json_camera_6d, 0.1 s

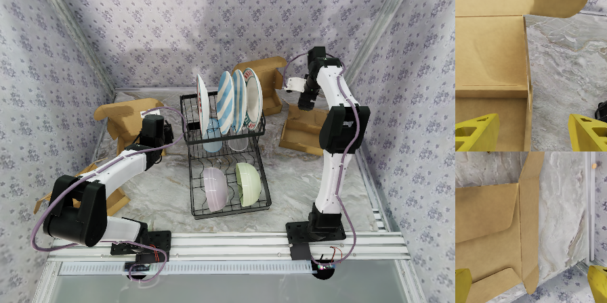R 333 -234 962, 12 14 98, 24 -96 11, 85. L -266 -85 879, -18 -41 89, 98 -18 12, 49. Camera 852, -1 -50 -86
{"right": {"position": [0.333, -0.234, 0.962], "rotation": [-0.963, -0.224, 0.147, 0.241, -0.964, 0.113], "gripper": 0.085}, "left": {"position": [-0.266, -0.085, 0.879], "rotation": [-0.114, -0.894, -0.433, 0.977, -0.181, 0.116], "gripper": 0.049}}

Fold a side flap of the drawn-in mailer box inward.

{"right": {"position": [0.340, -0.244, 0.959], "rotation": [-0.886, -0.464, 0.022, 0.464, -0.886, 0.013], "gripper": 0.060}, "left": {"position": [-0.270, -0.096, 0.887], "rotation": [-0.121, -0.888, -0.444, 0.971, -0.198, 0.133], "gripper": 0.049}}
